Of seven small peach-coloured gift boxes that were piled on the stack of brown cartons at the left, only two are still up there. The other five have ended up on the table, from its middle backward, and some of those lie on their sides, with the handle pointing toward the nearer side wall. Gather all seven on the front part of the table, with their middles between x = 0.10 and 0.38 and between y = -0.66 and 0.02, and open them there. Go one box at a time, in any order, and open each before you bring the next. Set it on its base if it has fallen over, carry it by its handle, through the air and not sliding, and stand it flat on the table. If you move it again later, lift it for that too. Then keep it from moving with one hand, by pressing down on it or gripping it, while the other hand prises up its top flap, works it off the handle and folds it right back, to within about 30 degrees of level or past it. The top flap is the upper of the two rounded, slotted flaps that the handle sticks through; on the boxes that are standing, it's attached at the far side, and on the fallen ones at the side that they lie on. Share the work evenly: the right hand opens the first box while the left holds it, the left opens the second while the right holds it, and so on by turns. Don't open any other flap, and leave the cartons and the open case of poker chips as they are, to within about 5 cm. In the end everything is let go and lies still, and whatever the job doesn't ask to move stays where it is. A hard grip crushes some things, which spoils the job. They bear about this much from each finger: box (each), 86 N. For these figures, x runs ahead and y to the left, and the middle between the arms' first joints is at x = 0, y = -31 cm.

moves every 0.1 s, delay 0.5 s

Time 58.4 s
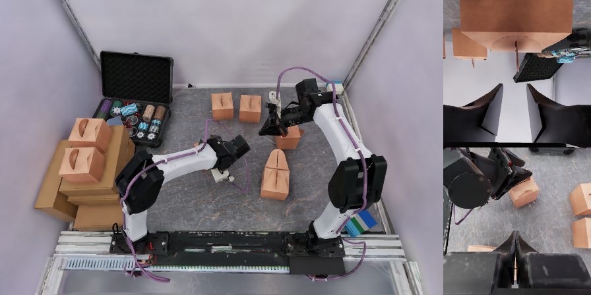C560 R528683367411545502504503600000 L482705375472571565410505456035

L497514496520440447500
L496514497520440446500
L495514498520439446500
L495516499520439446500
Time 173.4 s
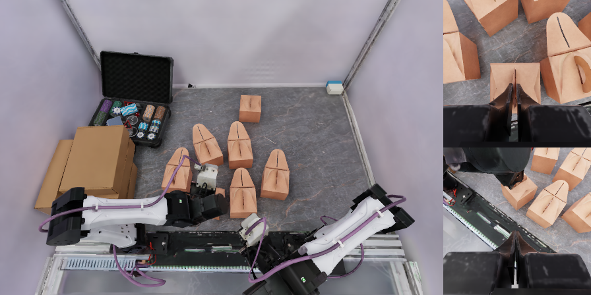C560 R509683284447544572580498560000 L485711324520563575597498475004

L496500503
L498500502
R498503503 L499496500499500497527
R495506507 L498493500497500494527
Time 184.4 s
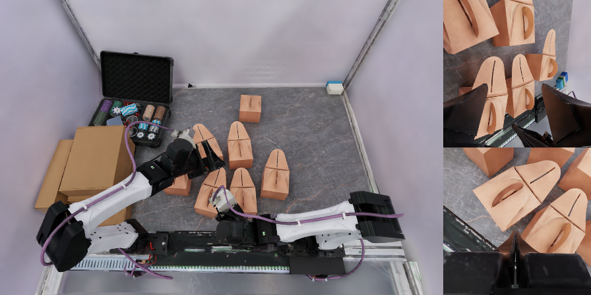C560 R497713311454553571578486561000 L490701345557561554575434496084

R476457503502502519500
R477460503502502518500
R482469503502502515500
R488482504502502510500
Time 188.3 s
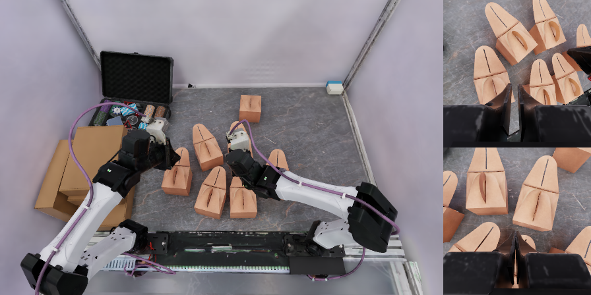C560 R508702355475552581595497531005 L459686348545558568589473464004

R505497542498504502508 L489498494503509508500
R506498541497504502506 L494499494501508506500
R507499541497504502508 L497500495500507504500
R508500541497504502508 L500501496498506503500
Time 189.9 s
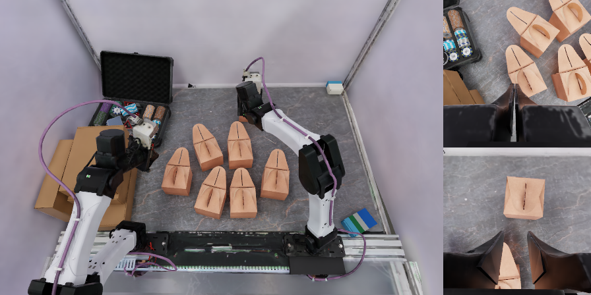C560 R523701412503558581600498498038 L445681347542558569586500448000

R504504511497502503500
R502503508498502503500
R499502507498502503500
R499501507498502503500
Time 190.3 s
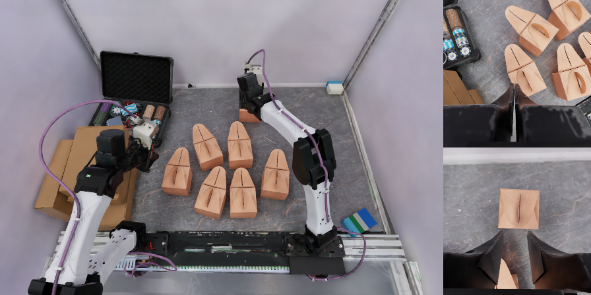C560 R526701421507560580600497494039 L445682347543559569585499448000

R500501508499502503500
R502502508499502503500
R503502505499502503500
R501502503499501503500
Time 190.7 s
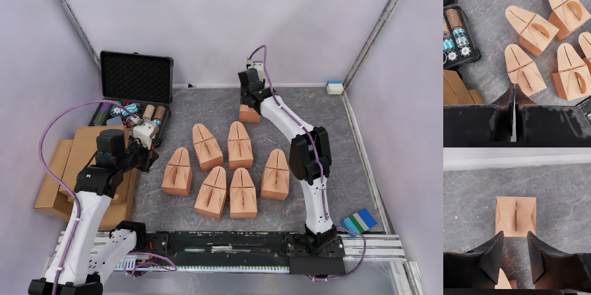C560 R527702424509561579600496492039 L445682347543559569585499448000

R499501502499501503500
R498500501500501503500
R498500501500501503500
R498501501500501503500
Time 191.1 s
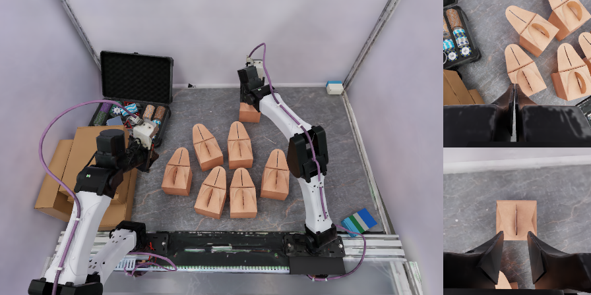C560 R528702426510562578600496491039 L445682347543559569585499448000

hold
hold
hold
hold
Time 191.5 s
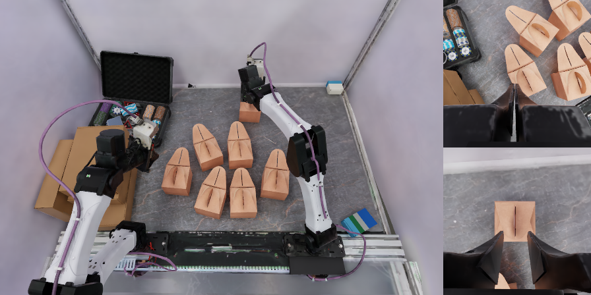C560 R528702427510562578599496490039 L445682347543559569585499448000

hold
hold
hold
hold
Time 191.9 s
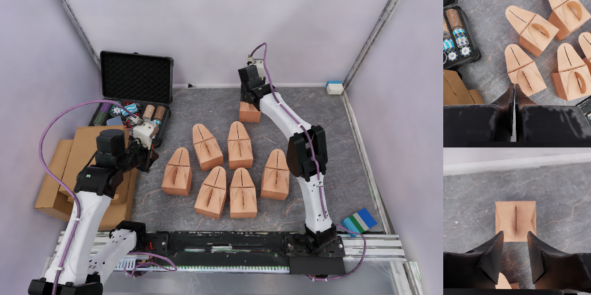C560 R528702427510562578599498489039 L445682347543559569585499448000

hold
hold
R501506504500499500494
R502514508500499500494
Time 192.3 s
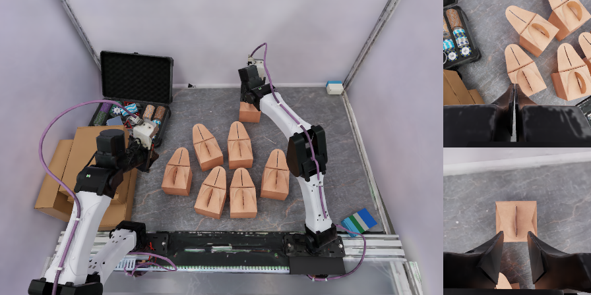C560 R528702427509562578599498489039 L445682347543559569585499448000

R502525510500500500490
R501532511501500500494
R500528513501499500493
R500523513
R500515514
R501506514
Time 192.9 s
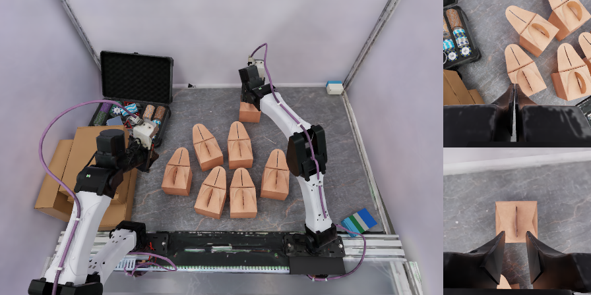C560 R528705428509563577599499489032 L445682347543559569585499448000

R499497511503499500492
R498493507503499500492
R498495503502499499476
R498497502502499499481
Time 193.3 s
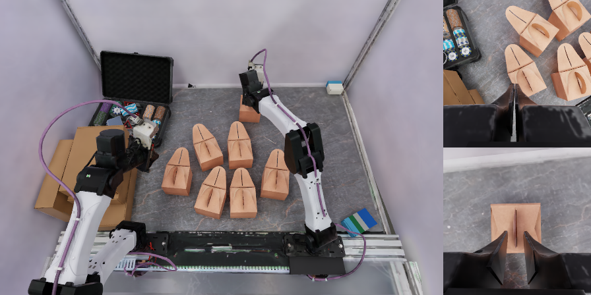C560 R529714431509564576599499489026 L445682347543559569585499448000

R498498502502499499488
R499499502
R499492502
R499486502
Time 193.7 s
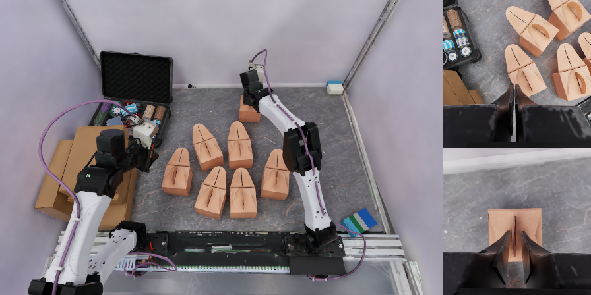C560 R529714433509564577599500488015 L445682347543559569585499448000

R499474502
R499463501
R500463500
R502471497
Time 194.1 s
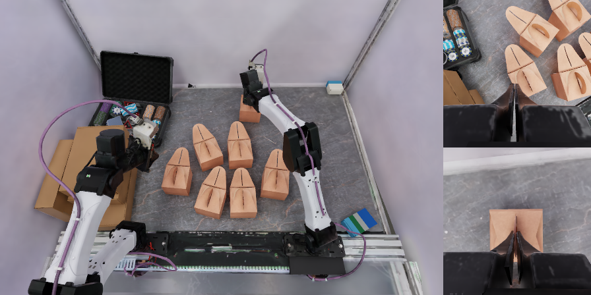C560 R529714433509564577599500489004 L445682347543559569585499448000

R503488494497499498496
R503502493495499497496
R502508494495499497496
R501505496497499498496
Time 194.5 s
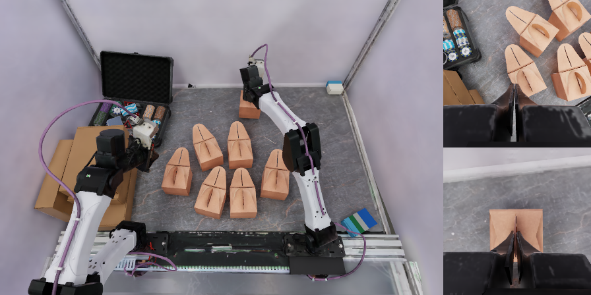C560 R528707435508561579599501489004 L445682347543559569585499448000

R500500497
R500496498
R500496498
R500496498
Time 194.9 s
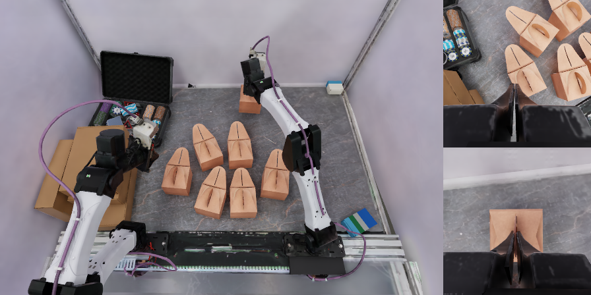C560 R528701435508561579599501489004 L445682347543559569585499448000

R500495499
R500495499
R501495499
R500495499
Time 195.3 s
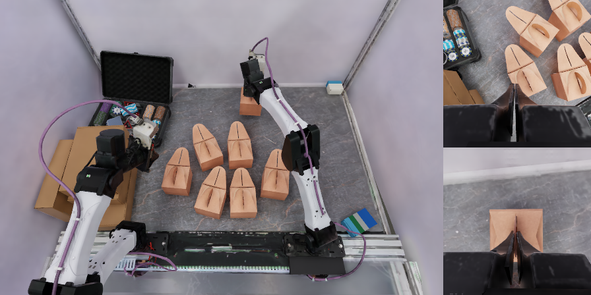C560 R529703434509563577599499490004 L445682347543559569585499448000

R500496499
R500496499
R506495496
R512495494
R524495488
R533490488504500501496
R530487492505500502496
R532484495507500502496
R530485495507498503496
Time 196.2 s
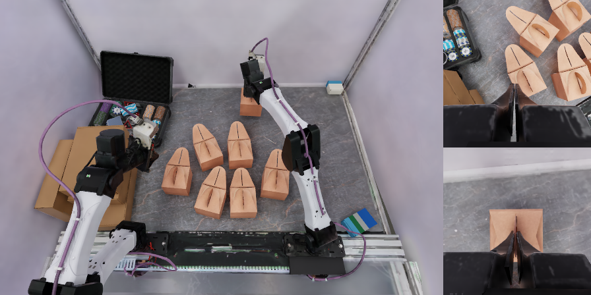C560 R530705432509565576600498490004 L445682347542559569585499448000

R534494489505498502496
R524494493504498502496
R527492495505498501496
R527493494505497501496
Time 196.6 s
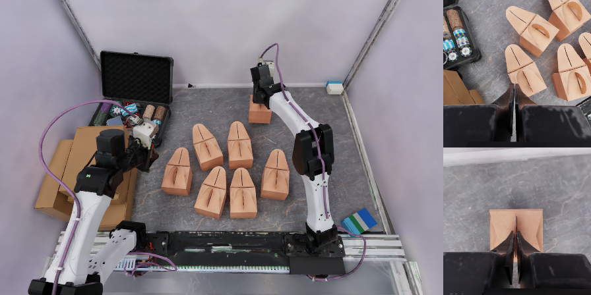C560 R539705426510566574599497489004 L445682347542559569585499448000

R534497487504497501496
R526496491504497501496
R529493493505498501496
R528493493505497501496
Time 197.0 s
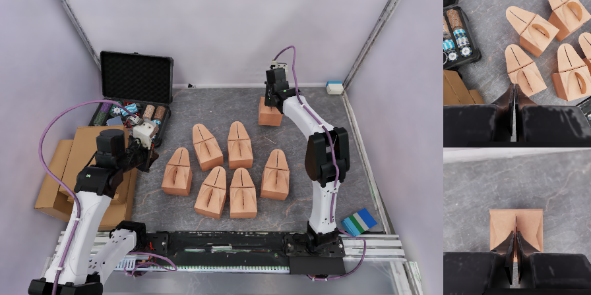C560 R550704422509566575599498489004 L445682347542559569585499448000

R533498487504497501496
R524498491503497501496
R528496491503498501496
R527496490504497501496
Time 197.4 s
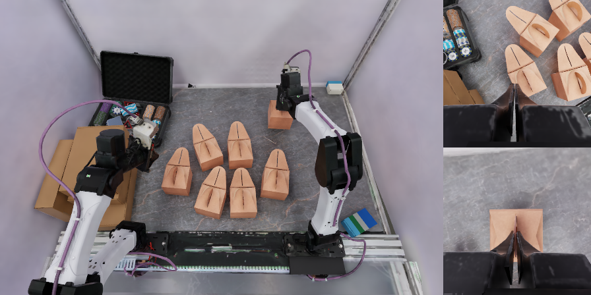C560 R562703416509565576599499490004 L445682347542559569585499448000

R530500484503496501496
R529501475503496500496
R526499472503496500496
R517500473503496500496
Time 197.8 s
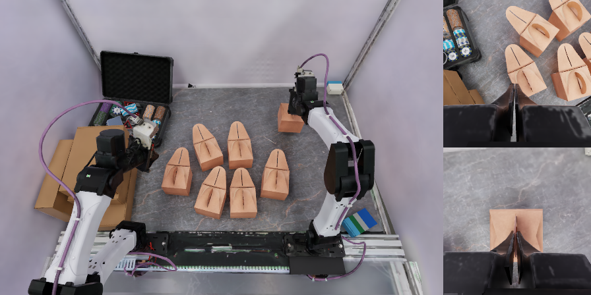C560 R571703411508565576600499490004 L445682347542559569585499448000

R508500471503496501496
R501502468503496501496
R498505462502496501496
R497505460502497500496
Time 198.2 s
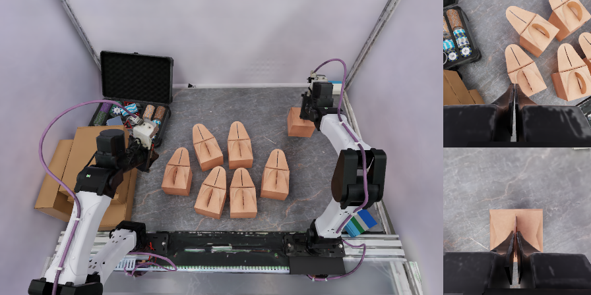C560 R581703404507565576600500491004 L445682347542559569585499448000

R497504461503497500496
R497505461502498500496
R498506474
R498507474
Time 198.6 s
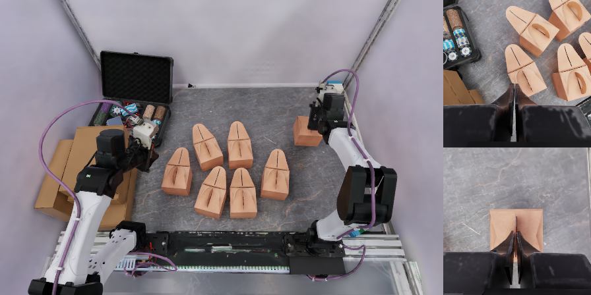C560 R584703392506564577600500493004 L445682347542559569585499448000

R497511469499498501496
R497516458497498501496
R498512467497498501496
R497511468497498501496 L504500499
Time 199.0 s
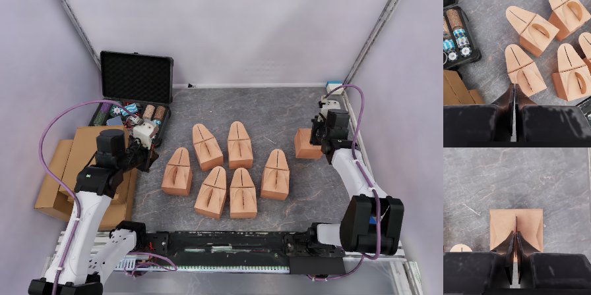C560 R583702376505561579600500494004 L445682347542559569585499448000

R496514466496498501496 L508501499
R495520456495498501496 L512502498
R496517465495498501496 L511501499
R496518466495498501496 L521502498501501499500
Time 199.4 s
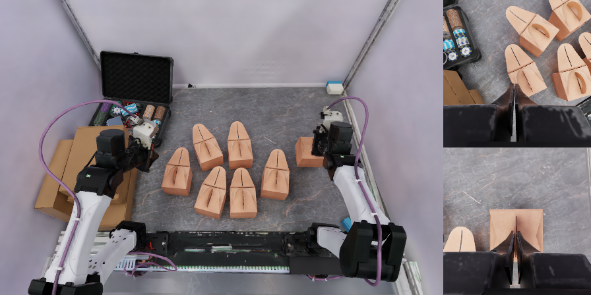C560 R583702365504560580600499495004 L445682347542559569585499448000

R497523465494498502496 L531504497502501498500
R497527468492498502496 L532504497502501498500
R496527473492498502496 L536503497503500497500
R496522483494498502496 L534501501503497497500
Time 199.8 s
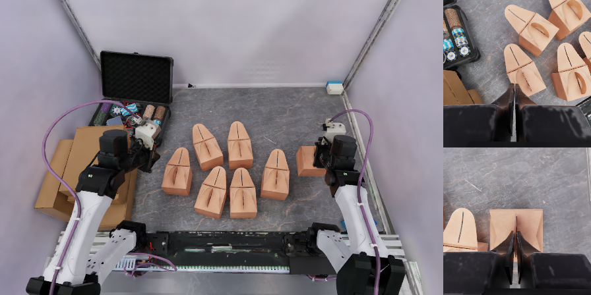C560 R582702355504557582600499496004 L447683347542560568585500447000

R496527487494498502496 L541502501504498497500
R497524489494499502496 L532502502502498498500
R497520494495499501496 L531502503503496497500
R498517498496499501496 L532500504504496497500
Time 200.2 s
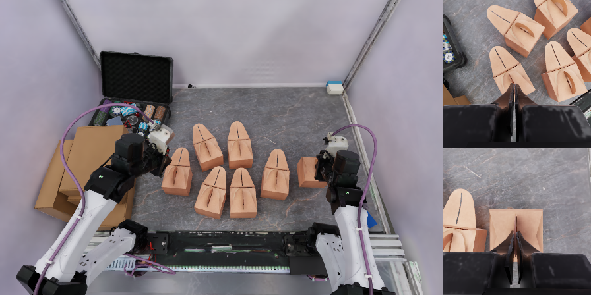C560 R582704346504557582600499496004 L456685344547560565581500442000

R498518500496499501496 L542502501504498496500
R499515501497499501496 L535501500503499497500
R499510503 L533501502503497496500
R499507505 L535499502503497496500
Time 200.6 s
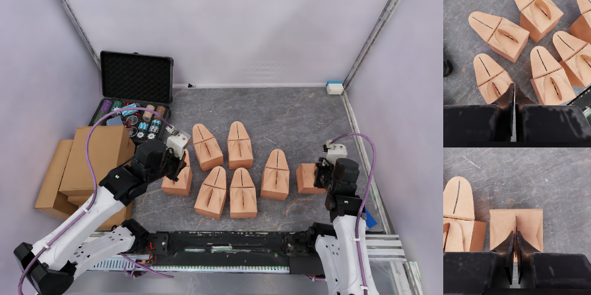C560 R581709342503558581600499497004 L468688343549559564580500440000

R499507505 L543501501503498496500
R499507504 L536499499503499496500
R499506504 L537494501504499495500
R498506504 L540488502505499493500
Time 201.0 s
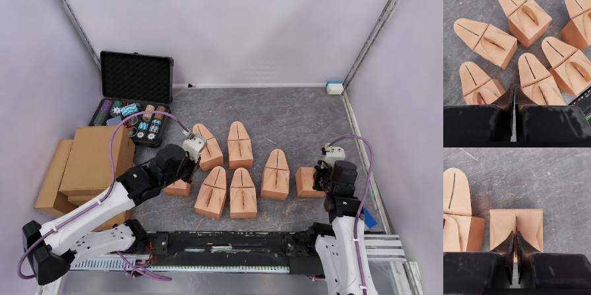C560 R581712341503561579600500497004 L479691341550558564578501438000

R498505504 L548489502505500493500
R499505504 L541488501504500493500
R499505503499499501522 L542485501505500492500
R499504503498499501522 L544483502505499492500
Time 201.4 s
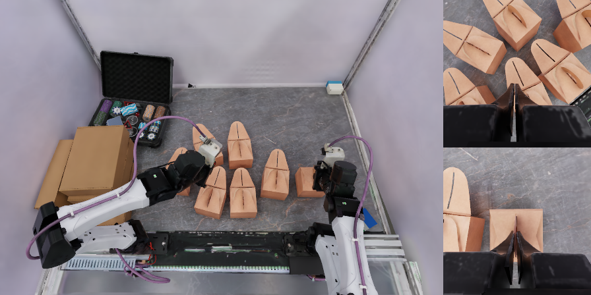C560 R581713341503561580600500497004 L490696339551559562577502436000

R499503501499499501520 L552485501505500492500
R500502500 L544486500504500493500
R500499499498500502527 L542488499504500493500
R501497498498501504527 L543486500504500493500
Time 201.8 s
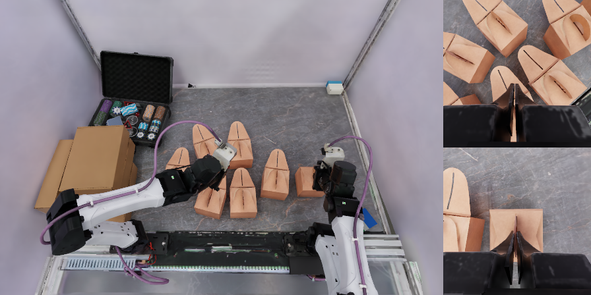C560 R581713341502560580600500497004 L499699338552559562575502434000

R501494499497501506520 L552486499504501492500
R501493499498501506500 L544487498504501493500
R500487500497500509512 L543489497504501494500
R499484500496500512512 L544488497504500494500
